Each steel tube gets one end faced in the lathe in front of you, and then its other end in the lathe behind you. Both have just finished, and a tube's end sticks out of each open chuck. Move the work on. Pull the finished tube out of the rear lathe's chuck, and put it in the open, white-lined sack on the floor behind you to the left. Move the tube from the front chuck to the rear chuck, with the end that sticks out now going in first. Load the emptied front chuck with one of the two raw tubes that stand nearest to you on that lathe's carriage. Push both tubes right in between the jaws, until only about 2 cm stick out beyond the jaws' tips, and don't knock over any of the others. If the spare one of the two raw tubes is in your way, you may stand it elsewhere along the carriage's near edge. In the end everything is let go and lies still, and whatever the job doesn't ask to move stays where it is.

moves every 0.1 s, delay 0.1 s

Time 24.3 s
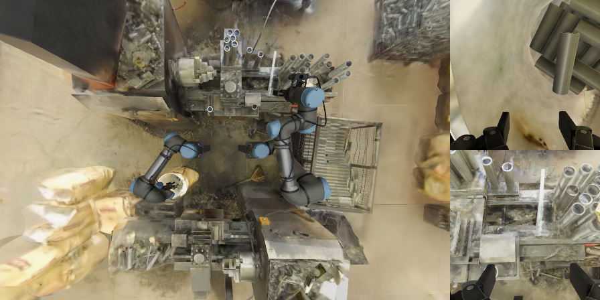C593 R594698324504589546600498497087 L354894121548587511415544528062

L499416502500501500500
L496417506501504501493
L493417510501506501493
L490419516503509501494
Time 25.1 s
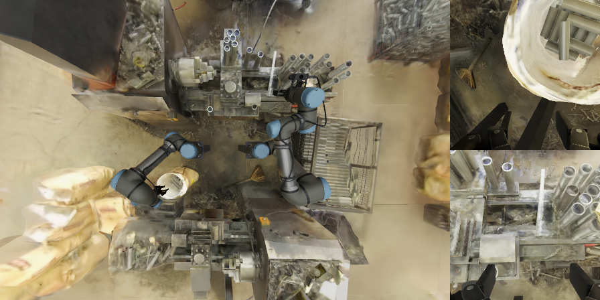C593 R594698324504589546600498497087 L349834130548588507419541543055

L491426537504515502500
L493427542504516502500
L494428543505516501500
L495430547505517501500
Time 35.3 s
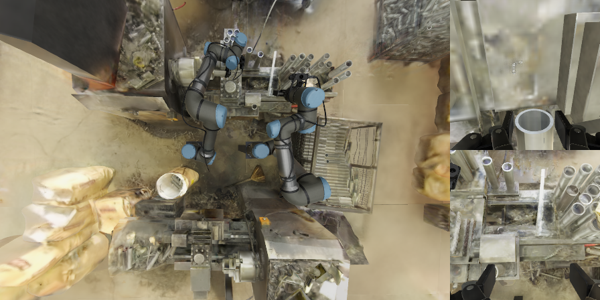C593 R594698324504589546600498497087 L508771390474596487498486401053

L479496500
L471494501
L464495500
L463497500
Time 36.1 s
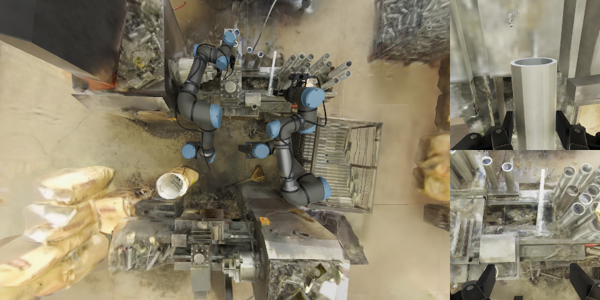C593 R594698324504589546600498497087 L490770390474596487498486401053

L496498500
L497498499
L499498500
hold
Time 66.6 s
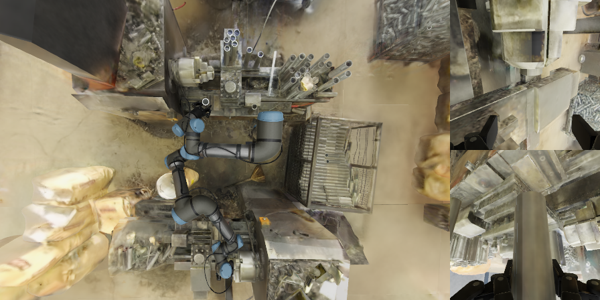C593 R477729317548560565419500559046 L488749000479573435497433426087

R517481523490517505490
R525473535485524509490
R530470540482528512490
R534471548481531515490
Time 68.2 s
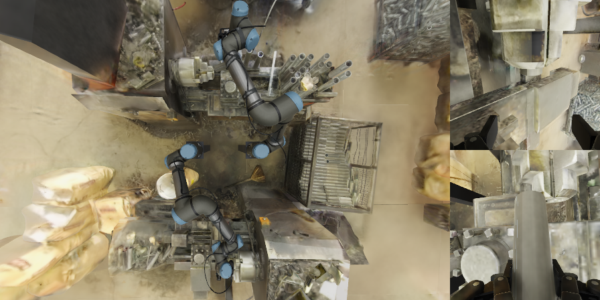C593 R511735383478595477506525597046 L488749000479573435497433426087

R497560517501505520490
R497556508501503513490
R499550505501502509490
R499537501501500504490
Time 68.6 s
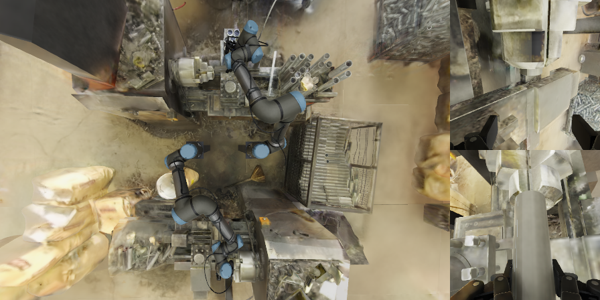C593 R511756389456588481506525597046 L488749000479573435497433426087

R500529500
R499516500
R499511500
R499505501
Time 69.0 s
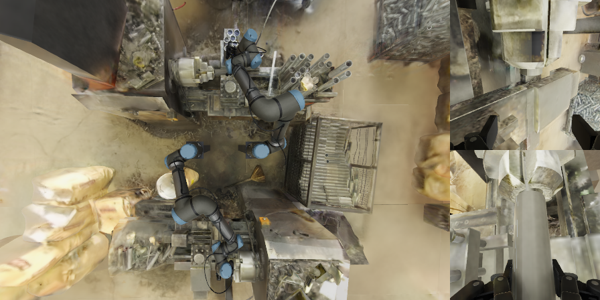C593 R511765389454587481506524597046 L488749000479573435497433426087

R499503500
R499502500
hold
hold
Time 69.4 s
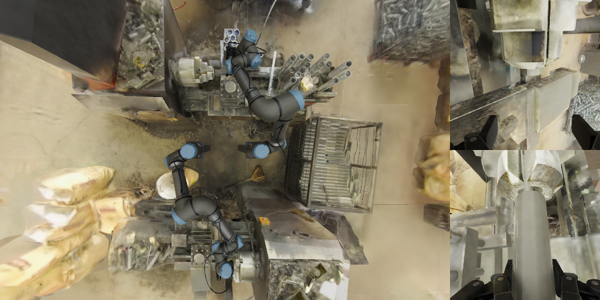C593 R511766389454587481506524597046 L488749000479573435497433426087

R500501500
R501501500
R502502501500499499490
R503503501500499497490
R503503502500499496490
R501502501500499497490
hold
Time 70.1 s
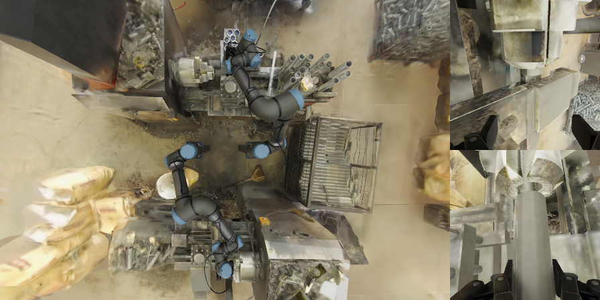C593 R511767389457588481505524597046 L488749000479573435497433426087

hold
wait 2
R498501501
R497501501
R495500500
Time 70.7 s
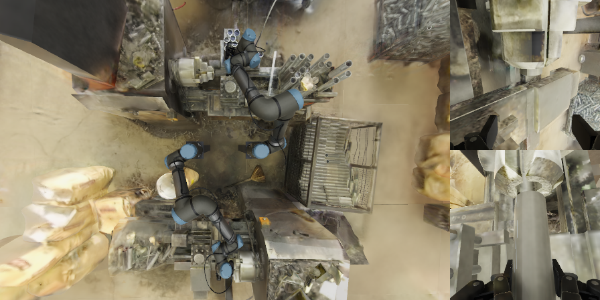C593 R511767389458589480505524597046 L488749000479573435497433426087

R494500500
R493500501
R493500501
R495498501
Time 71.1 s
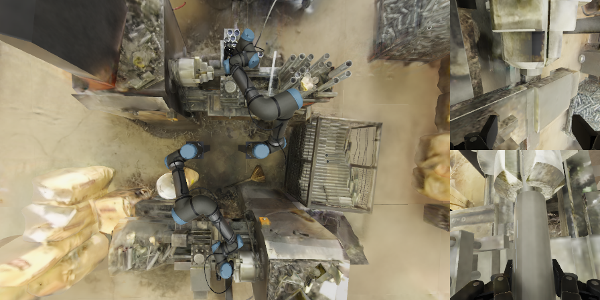C593 R509767389458589480505524597046 L488749000479573435497433426087

R496497500
R497496501
R497495500
R496496500
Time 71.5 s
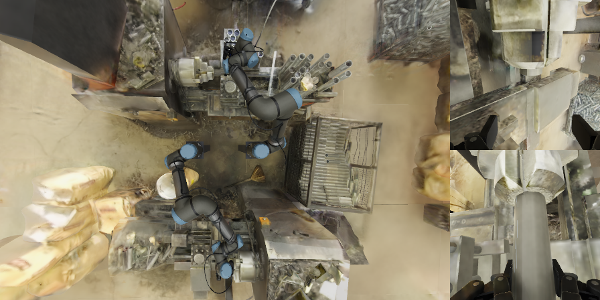C593 R508766389458589480505524597046 L488749000479573435497433426087

R495499500
R495500500
R495501501
R497501500
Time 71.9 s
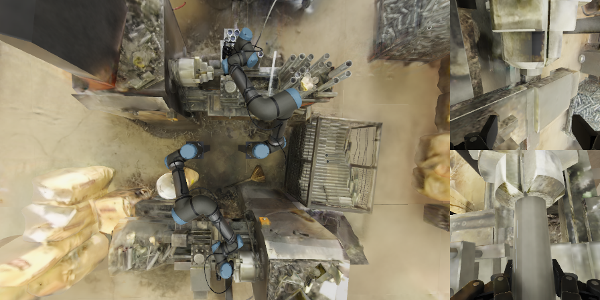C593 R506766389458589480505524597046 L488749000479573435497433426087

hold
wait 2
R497500500
R495502500500501502490
R490504500500501505490
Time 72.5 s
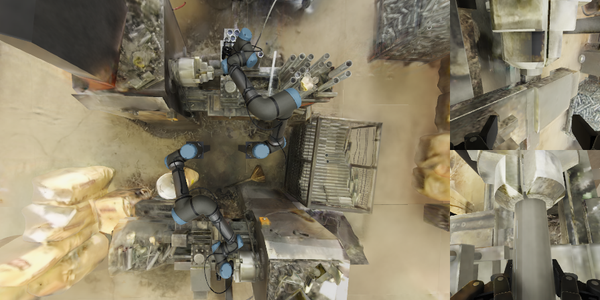C593 R505766389458588480505524597046 L488749000479573435497433426087

R486507499500501507490
R482508499499500508490
R480508499499500508490
R476506500500500507490
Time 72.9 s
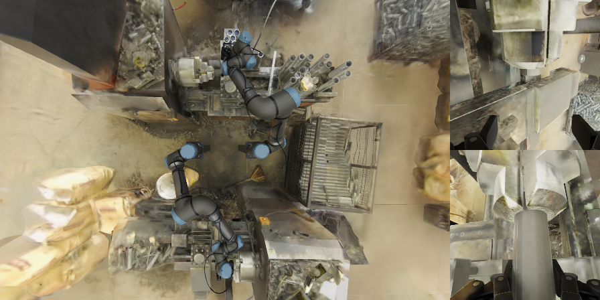C593 R500768389450585481504524597046 L488749000479573435497433426087

R475505500500500506490
R476504499500500504490
R479504499500500503490
R484501500
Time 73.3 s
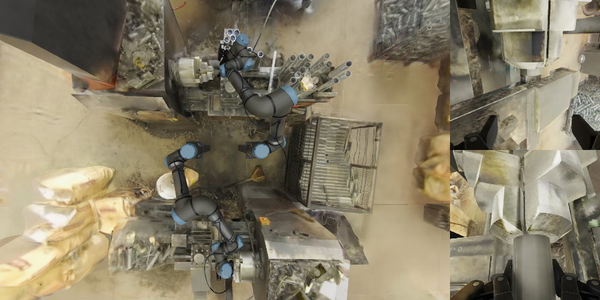C593 R491770389445581481502525597046 L488749000479573435497433426087

R490502500
R496501500
hold
R500500500500500500514
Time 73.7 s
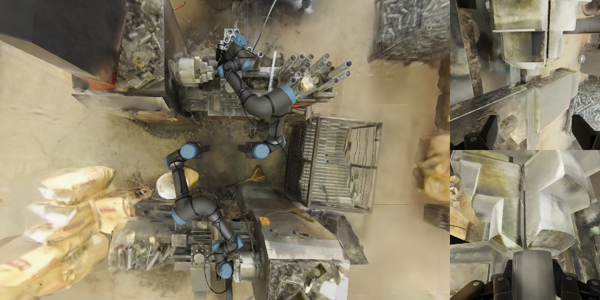C593 R488770389444581481502524597046 L488749000479573435497433426087

R500499500500500500509
R500500500499500500509
hold
R506501500
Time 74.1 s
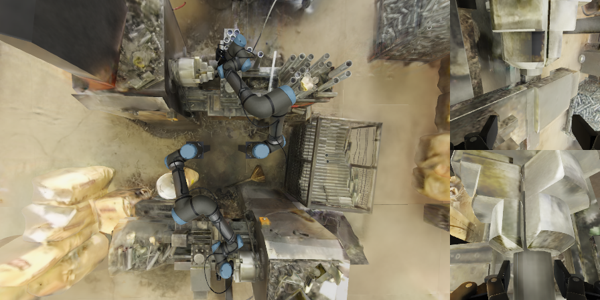C593 R488770389444580481502524597055 L488749000479573435497433426087

R512501501
R526502502
R534501502
R538503501
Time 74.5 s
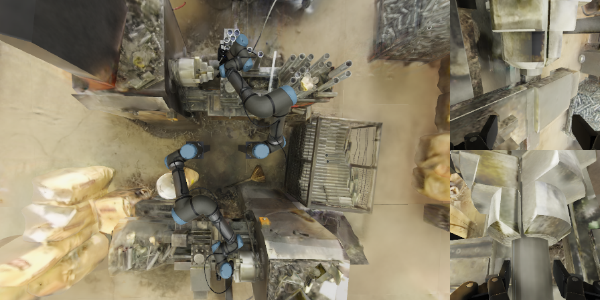C593 R493771390444580480502525597055 L488749000479573435497433426087

R534504500
R523503499
R515501499
R506500499
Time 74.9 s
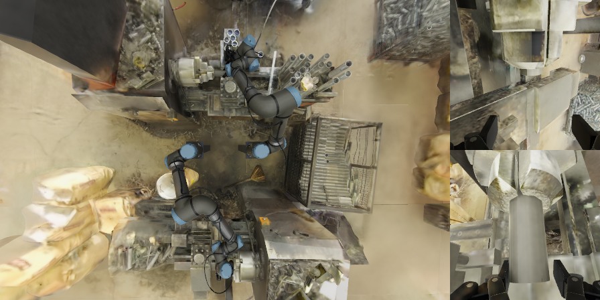C593 R504773390444580480502525597055 L488749000479573435497433426087

R504499499
hold
hold
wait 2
R500499500500500500460
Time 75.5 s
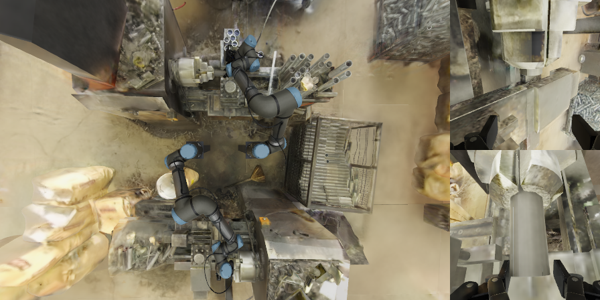C593 R505773390444580480502525597055 L488749000479573435497433426087

R500499500500500500460
R500500500500500500460
R500500500501500500460
R498499500501500500460
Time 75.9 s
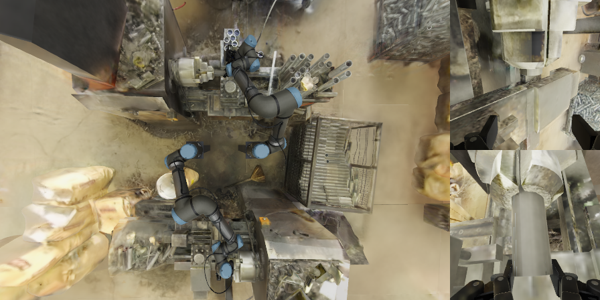C593 R505772390444580480502525597046 L488749000479573435497433426087

R496497500500500500460
R489494499
R483492499
R477494499
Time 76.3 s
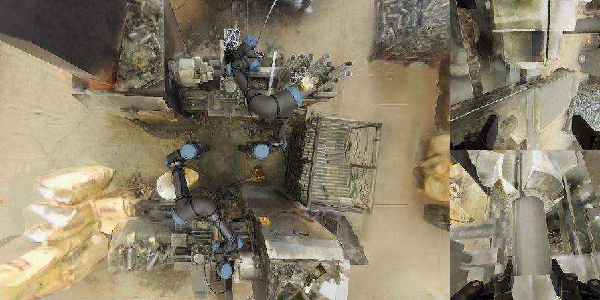C593 R503771390444580480502525597046 L488749000479573435497433426087

R474495500
R473498500
R473501500
R477502500
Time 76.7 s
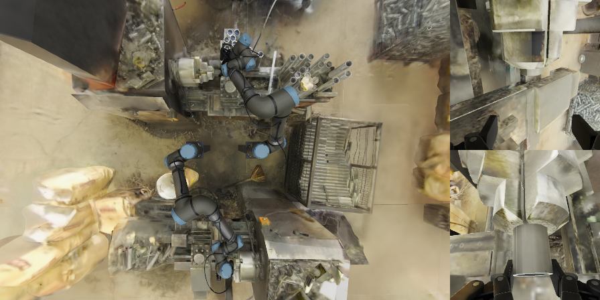C593 R495769389444580480502525597046 L488749000479573435497433426087

R481503501
R488502501
R492502501
R496502500
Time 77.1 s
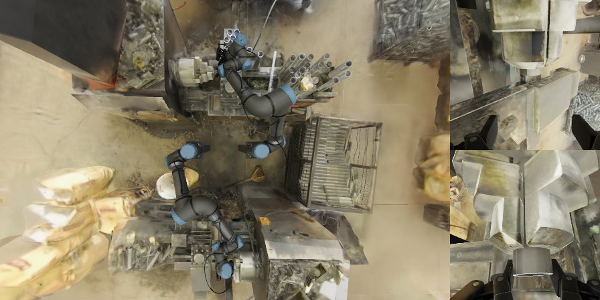C593 R489770389444580480502525597046 L488749000479573435497433426087

R498502500
R499502500
R499502500
R499502500
hold
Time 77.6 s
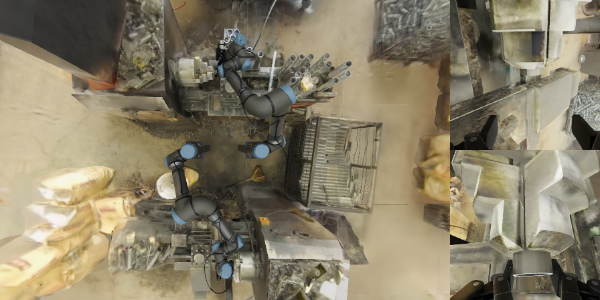C593 R488770389444580480502525597046 L488749000479573435497433426087

hold
hold
R500500500500500500514
R500499500500500500512
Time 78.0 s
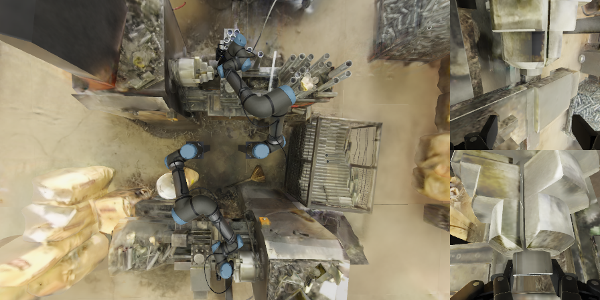C593 R488770389444580480502525597046 L488749000479573435497433426087

R500500500500500500512
R500500500500500500506
R503497500
R507493501
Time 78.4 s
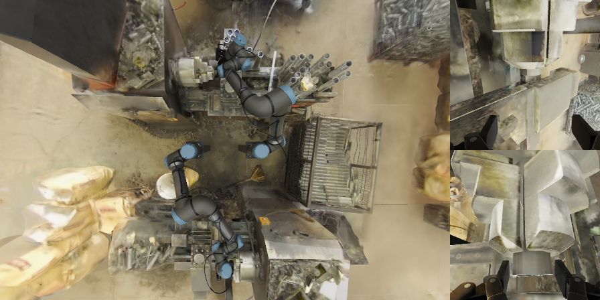C593 R488770389444580480502525597058 L488749000479573435497433426087

R515482501500500500530
R521471502501500501530
R525457502501500501528
R527450503501500500514
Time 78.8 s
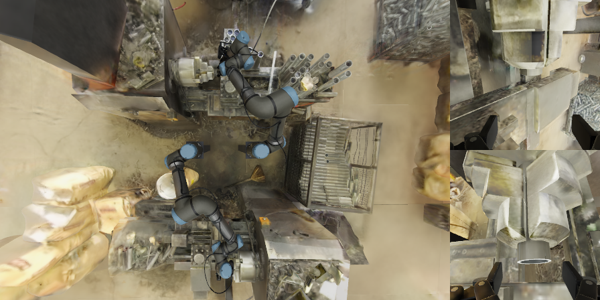C593 R493764390444580480502525597080 L488749000479573435497433426087

R527445504
R526446504
R520458503
R514470501
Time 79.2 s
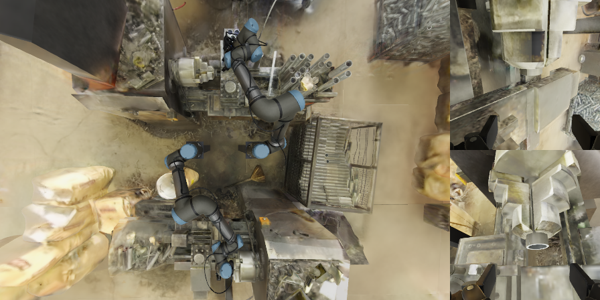C593 R502746391444581481502525597087 L488749000479573435497433426087

R507486500
R503492500
R501498500
R501498500
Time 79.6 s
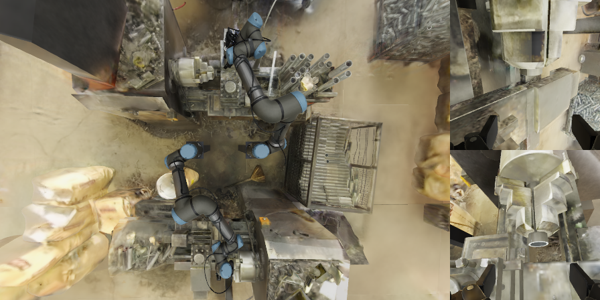C593 R505741391444581481502524597087 L488749000479573435497433426087

hold
hold
hold
hold
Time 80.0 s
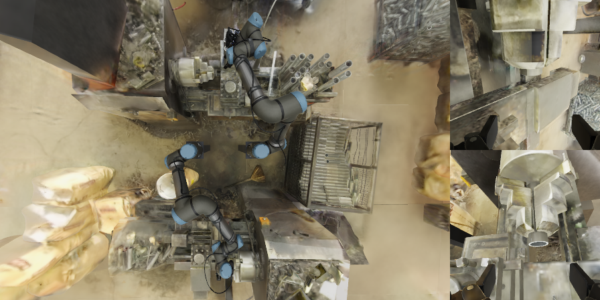C593 R505740391444581481502524597087 L488749000479573435497433426087

hold
hold
hold
hold
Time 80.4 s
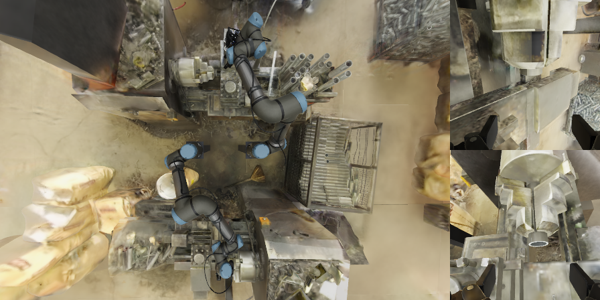C593 R505740391444581481502524597087 L488749000479573435497433426087

hold
hold
hold
hold
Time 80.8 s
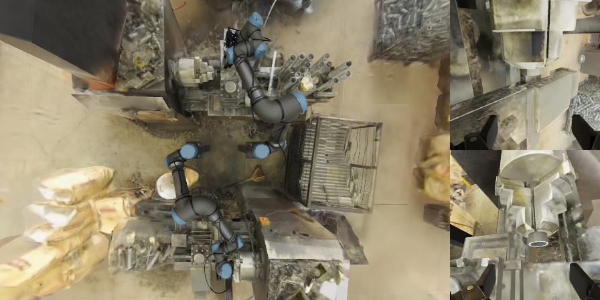C593 R505740391444581481502524597087 L488749000479573435497433426087

done
